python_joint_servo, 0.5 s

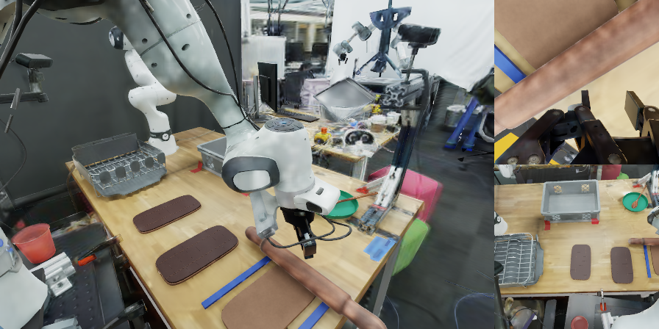R joints -14 37 -5 -118 23 167 -10, 591 -222 87, 21 -4 -98, 50 86 8, 41. Camera 219 -526 546, 51 75 -43, 81 -58 -5
arm.servo_j([-0.239, 0.654, -0.089, -2.057, 0.397, 2.913, -0.166])
arm.gripper.move(0.041)

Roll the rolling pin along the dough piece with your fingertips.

arm.servo_j([-0.240, 0.665, -0.088, -2.047, 0.398, 2.915, -0.167])
arm.gripper.move(0.042)
